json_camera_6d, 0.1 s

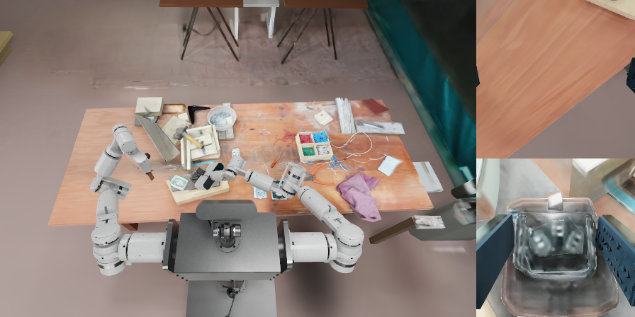R -229 99 1379, -61 7 79, 50 -74 45, 52. L -463 67 1241, 1 56 83, 75 54 -38, 94. Camera 1336, 1 -51 -86
{"right": {"position": [-0.229, 0.099, 1.379], "rotation": [-0.616, -0.670, -0.413, 0.503, -0.739, 0.448], "gripper": 0.052}, "left": {"position": [-0.463, 0.067, 1.241], "rotation": [0.661, -0.623, 0.417, 0.750, 0.544, -0.376], "gripper": 0.094}}

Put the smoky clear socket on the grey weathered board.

{"right": {"position": [-0.229, 0.099, 1.379], "rotation": [-0.617, -0.670, -0.413, 0.503, -0.739, 0.447], "gripper": 0.065}, "left": {"position": [-0.463, 0.067, 1.241], "rotation": [0.661, -0.623, 0.417, 0.750, 0.544, -0.376], "gripper": 0.094}}
